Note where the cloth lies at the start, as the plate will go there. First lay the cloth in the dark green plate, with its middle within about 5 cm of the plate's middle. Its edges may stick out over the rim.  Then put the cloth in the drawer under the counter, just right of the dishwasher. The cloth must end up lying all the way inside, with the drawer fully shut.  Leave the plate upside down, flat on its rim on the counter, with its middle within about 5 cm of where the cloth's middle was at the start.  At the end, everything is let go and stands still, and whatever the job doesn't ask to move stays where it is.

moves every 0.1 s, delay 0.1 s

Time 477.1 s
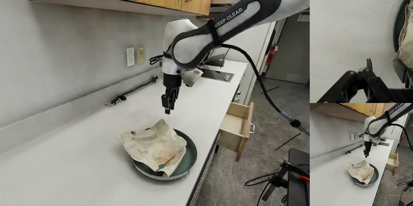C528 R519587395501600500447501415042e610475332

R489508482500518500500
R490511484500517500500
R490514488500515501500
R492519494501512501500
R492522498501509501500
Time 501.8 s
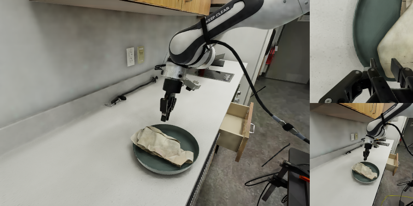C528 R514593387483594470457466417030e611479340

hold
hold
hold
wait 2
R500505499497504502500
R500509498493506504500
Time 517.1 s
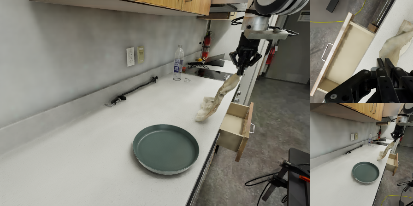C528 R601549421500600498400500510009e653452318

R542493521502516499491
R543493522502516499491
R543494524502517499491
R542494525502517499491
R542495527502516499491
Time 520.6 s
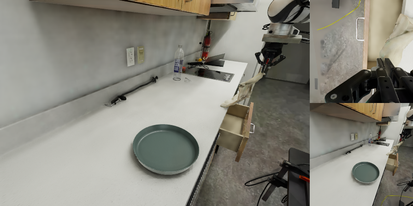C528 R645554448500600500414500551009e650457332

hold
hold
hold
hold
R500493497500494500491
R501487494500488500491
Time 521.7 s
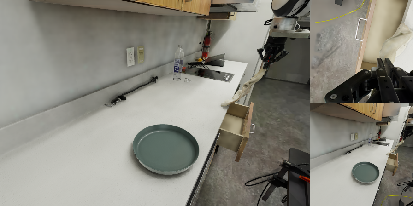C528 R645546446498600500404498528009e652455329

R505488492501491498491
R504495494500495498491
R504499495500497498491
R504500496
R504500497
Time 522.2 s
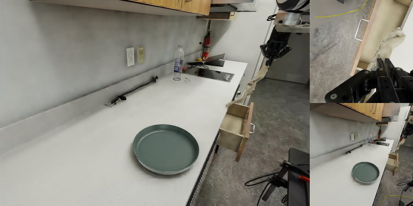C528 R646543445498600500403498522009e654454327

R503500497
R502500497
R501500497
R501500497
R501500497
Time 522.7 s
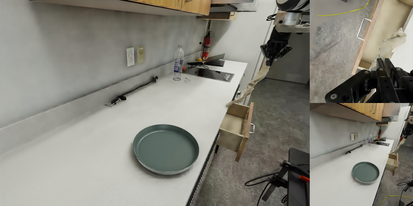C528 R647543444500600500402500521009e654454326

hold
hold
hold
hold
R499501502
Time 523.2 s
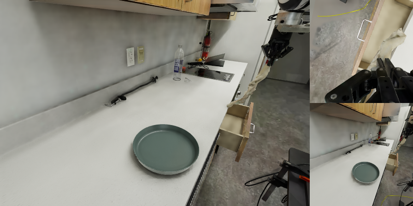C528 R647543443500600500402500521009e654454326

R500501502
R500501502
R500501502
R500501502
R500501502
R500501502
R500501502
R500501502
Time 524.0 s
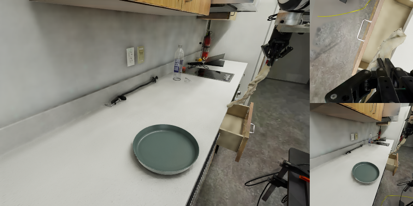C528 R647543444500600500402500521009e654454326

hold
hold
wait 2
R494492494500497499491
R488484488500493499491
R482476481500490500491
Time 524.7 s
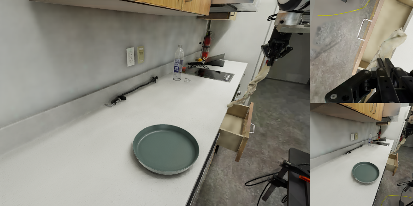C528 R645542444501600501402501518009e655454324

R478470475499489501491
R485476476498491502491
R492484480498494502491
R499492484498496501491
R501497487497497501491
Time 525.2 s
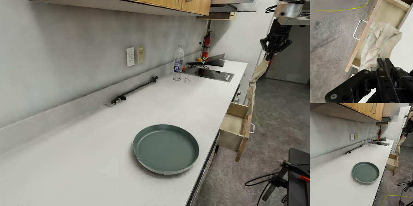C528 R641536440501600503401500512008e657452321

R500499488497497501491
R500498490497497501491
R499497492498497501491
R500497494
R500498497
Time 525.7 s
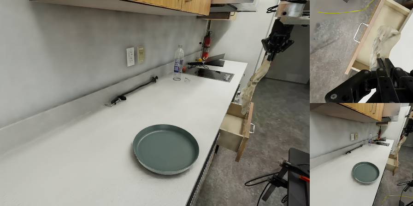C528 R640535438500600500400500510008e658452320

hold
hold
hold
hold
hold
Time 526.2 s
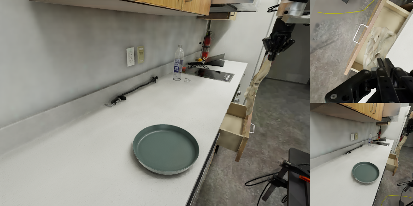C528 R641535437500600500400500509008e659452319

hold
hold
hold
hold
hold
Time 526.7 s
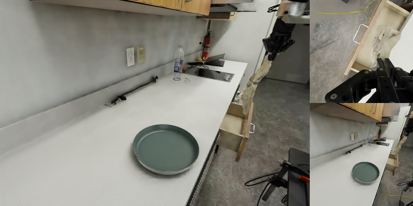C528 R641535437500600500400500509008e659452319

hold
hold
hold
hold
hold
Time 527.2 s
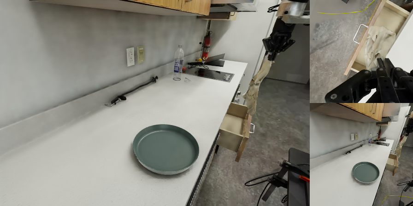C528 R641535437500600500400500509008e659452319

hold
hold
hold
hold
hold
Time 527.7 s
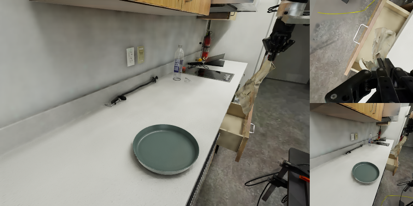C528 R641536437500600500400500509008e658452319

hold
hold
hold
hold
hold
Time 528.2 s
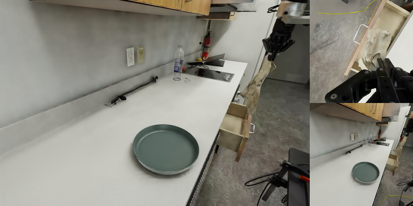C528 R641536437500600500400500509008e658452319

hold
hold
hold
hold
hold
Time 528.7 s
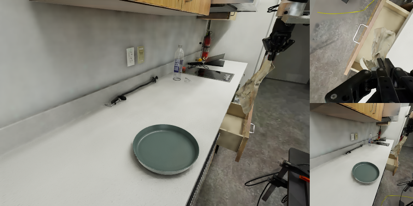C528 R641535437500600500400500509008e658452319

hold
hold
hold
hold
hold
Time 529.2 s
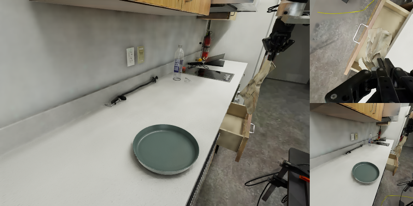C528 R641535438500600500400500509008e658452320

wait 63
R493501500500507500492
R487502500500514500492
R481504500500520500492
R477506501500523499492
R478512502500523499492
